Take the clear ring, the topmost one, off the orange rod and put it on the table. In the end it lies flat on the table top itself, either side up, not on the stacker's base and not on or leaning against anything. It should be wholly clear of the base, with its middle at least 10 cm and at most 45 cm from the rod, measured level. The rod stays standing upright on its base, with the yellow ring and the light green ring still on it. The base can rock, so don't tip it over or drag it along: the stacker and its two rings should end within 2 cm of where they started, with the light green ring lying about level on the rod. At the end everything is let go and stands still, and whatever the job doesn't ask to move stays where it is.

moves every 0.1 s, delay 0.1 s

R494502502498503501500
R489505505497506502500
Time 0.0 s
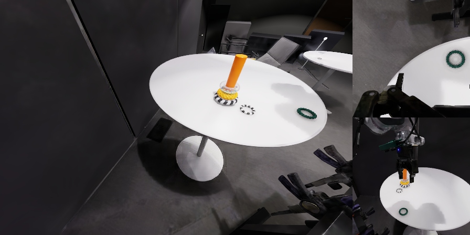C547 R652516334529595491409525466087e651414227

R477509510493512505500
R467512515490517506500
R460514519487520507500
R456515523486522507500
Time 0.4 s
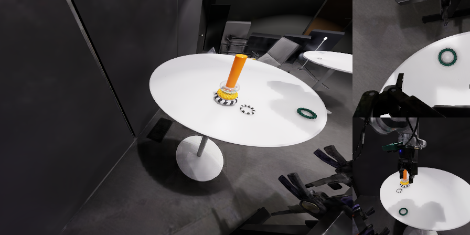C547 R647519335523596484405518475087e649415233

R455516524485523507500
R455516525485523507500
R455515525485523508500
R455515525485523508500
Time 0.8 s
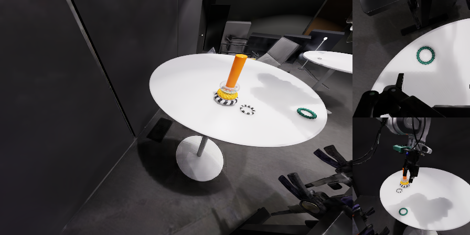C547 R634525340509594468400508495087e645419249

R455514524485523508500
R456514524485523508500
R458514525485523508500
R459514525485523508500
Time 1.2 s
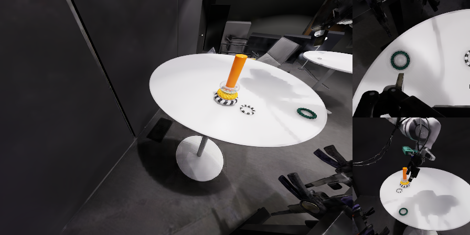C547 R621530345493590456401500516087e642426263

R459514525485522508500
R458514524485522508500
R457514523485522508500
R456513523484523509500
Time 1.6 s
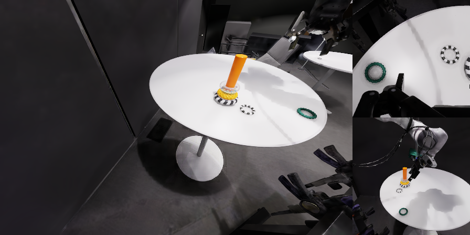C547 R608536350475582449408495538087e640435274

R457513522484523509500
R457513522484522509500
R458513522485522509500
R457513521485522509500
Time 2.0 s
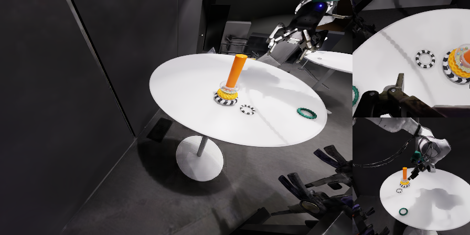C547 R596542355456572447419494559087e640444283

R457514521485522509500
R457515521486522509500
R469511518490517506500
R472511516492513505500
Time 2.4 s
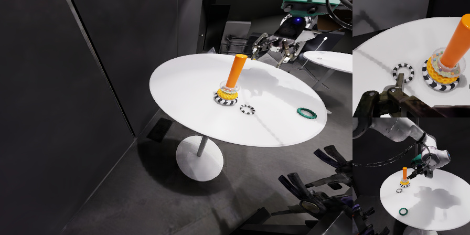C547 R583547359439560449434496575087e640451288

R474509515493510503500
R474508515494509503500
R476508514495508503500
R484505512497506502500
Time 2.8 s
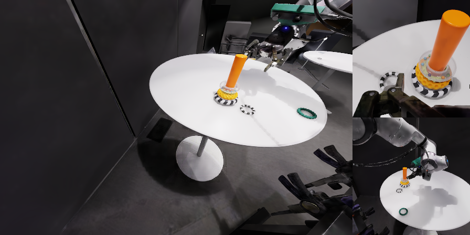C547 R576551361433555451441499580087e639455290

R486504511497505501500
R488503510498504501500
R487503509498503501500
R487504508498503501500
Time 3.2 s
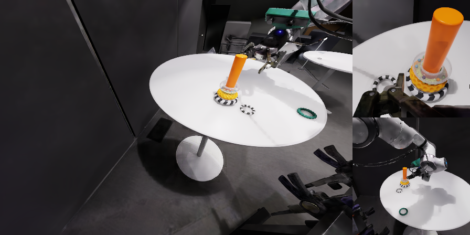C547 R573553362431554452443499582087e639457292

R488504508498503500500
R489505507
R488505506
R489504506
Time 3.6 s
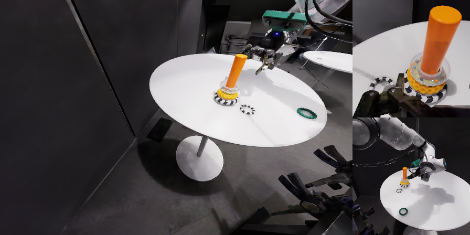C547 R571554362430553452443500582087e638458292

R490502506
R492501507
R494500507
R495500507
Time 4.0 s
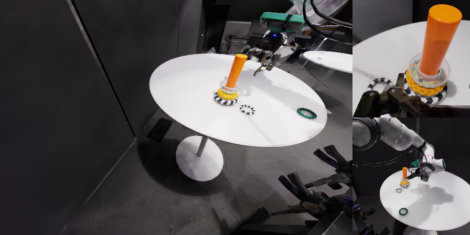C547 R570555362430553452443500582087e638459292

R495500506
R496500504
R498501502
hold
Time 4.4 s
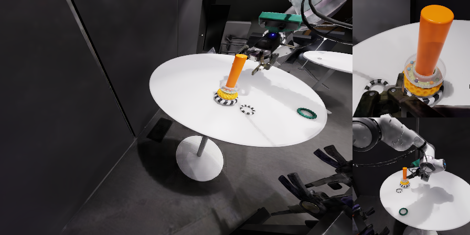C547 R569555364429553453445501583087e637460293

hold
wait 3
R498503496
R495507493
R488517486
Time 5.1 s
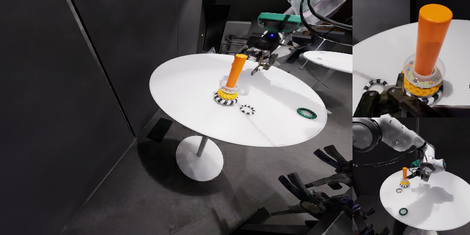C547 R568555364429553453445501584087e637460293

R483525480
R478530474
R477531471
R480526474
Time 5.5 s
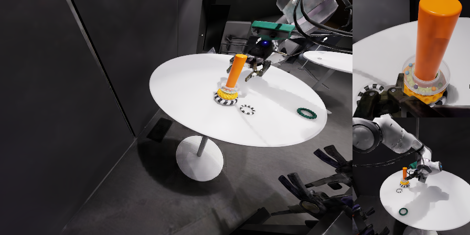C547 R562562360429553453446502584087e635461293

R484519479
R489513484
R492510487502499502500
R494509488503499502500
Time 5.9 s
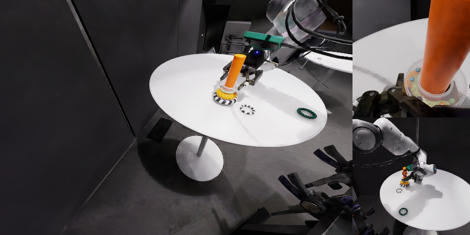C547 R556568355430553453446503584087e632462293

R494509488
R496507489
R499504491
R501502493
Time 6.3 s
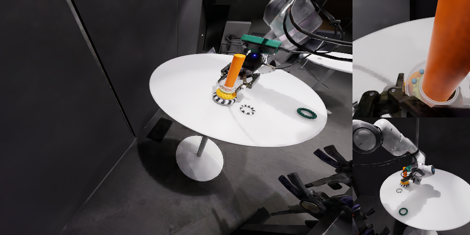C547 R554570354429553453446502584087e631463293

R502501494
R503501494
R503501494
R502501494
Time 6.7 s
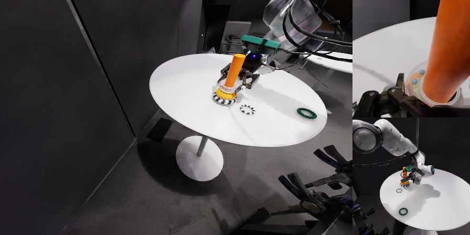C547 R554570353429553453445501584087e631463293

R502499495
R502497496500500500461
R501496498500500499461
R501496499500500499462
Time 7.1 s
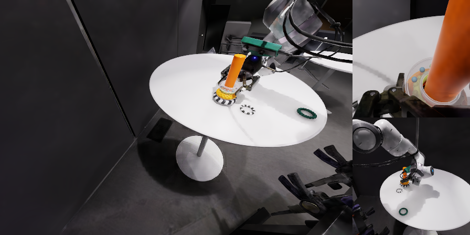C547 R554571352429553453445500583086e631462292

R501497499500500499462
R501494498500500499462
R502491498
R503482497
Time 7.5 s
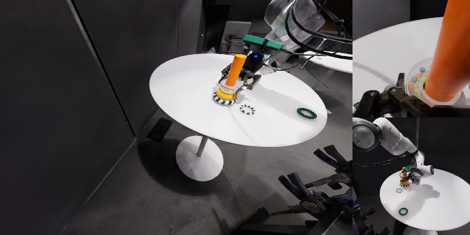C547 R554570352429553454445500584086e631460292

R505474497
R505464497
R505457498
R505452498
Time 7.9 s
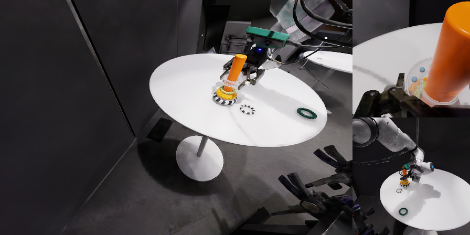C547 R554563352429554455445498584086e632456289

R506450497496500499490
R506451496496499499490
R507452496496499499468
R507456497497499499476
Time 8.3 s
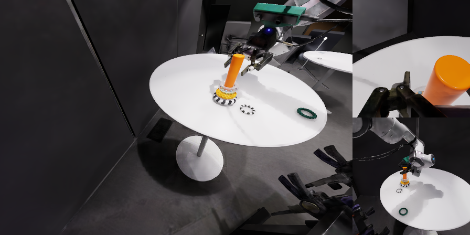C547 R554548352428553455446497584068e633448285

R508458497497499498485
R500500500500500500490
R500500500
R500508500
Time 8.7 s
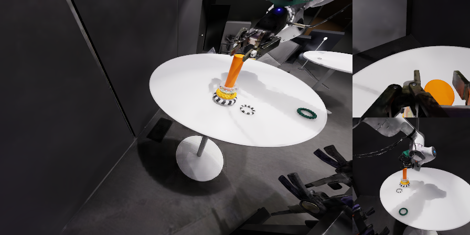C547 R554538353428553456446496584048e634444281

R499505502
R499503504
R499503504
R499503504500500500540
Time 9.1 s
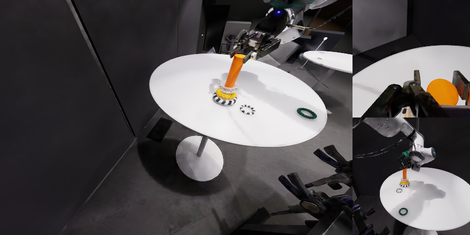C547 R554538352428553456446497584048e634443281

R500503504500500500540
R500503503500500500537
R500502503500500500529
R500501503500499500520
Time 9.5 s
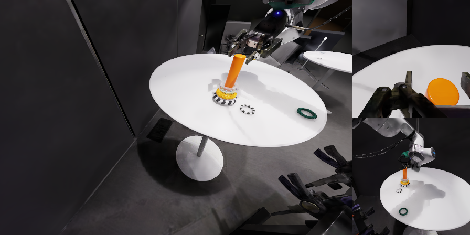C547 R554539352428553456446497584072e634444282

R500500503500499501511
R505502505
R511505507
R522510512499499499500
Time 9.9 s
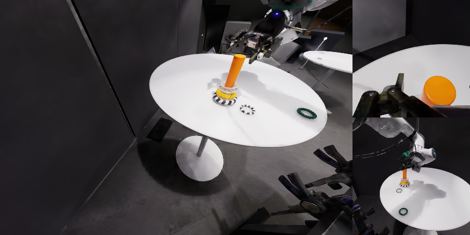C547 R554540353427553457447496584088e635445283

R530514515498498499500
R525511511498497499500
R524514510497497499500
R520515508498497499500
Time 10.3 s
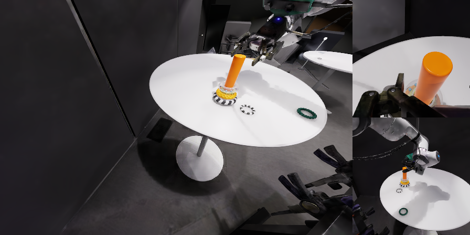C547 R561543358427553457447497585088e637448286

R518515506498497499500
R516513504498497499500
R514512503498496499500
R512510501498496499500
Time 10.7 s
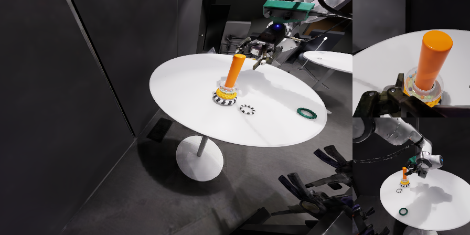C547 R565548361427552456447498585088e638452289

R510509501499497498500
R509508500499497498500
R507506498499497498500
R507505498499497499500
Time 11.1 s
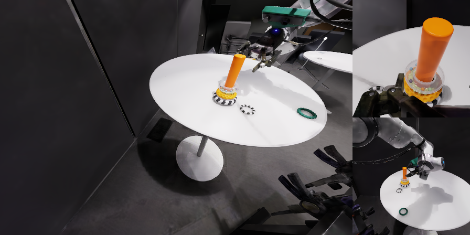C547 R567551363427552456447498585088e639455291

R508506498499497499500
R508505498499497499500
R507503497499497499500
R506501496499497499500
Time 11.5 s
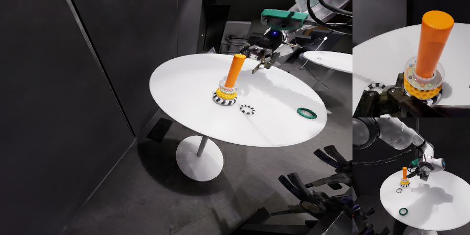C547 R568553363427552455447498585088e639457292

R506500495499497499500
R505499495499497499500
R504499496
R502500498
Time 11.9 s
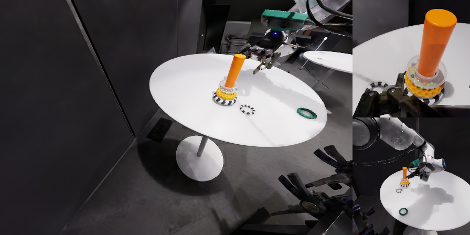C547 R569553363428552454446499584088e639457292

hold
R499502499
R498501499
hold
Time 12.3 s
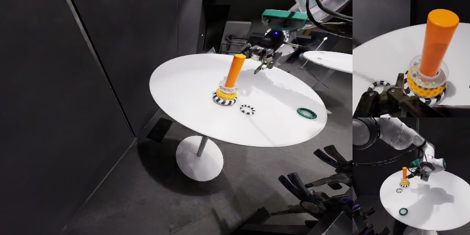C547 R569553362429552453445500583088e639457292

hold
hold
hold
hold
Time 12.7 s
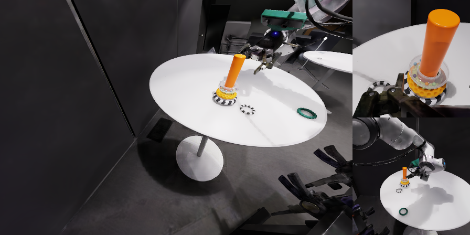C547 R569553362429553453444500583088e638458292

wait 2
R496505498
R493510496
R485520492
R478529488
R473533486500502499500
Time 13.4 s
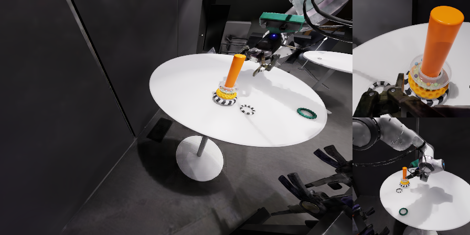C547 R568556361430553452444500583088e637459292

R471532486
R474525487
R477518489501503502500
R481512492501503502500
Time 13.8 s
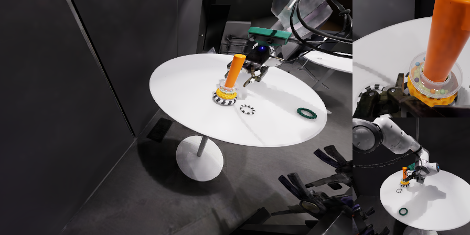C547 R561566356432554451442502582088e634462293

R485508494500504502500
R486506495500504502500
R487505495500504502500
R487505495501504502500
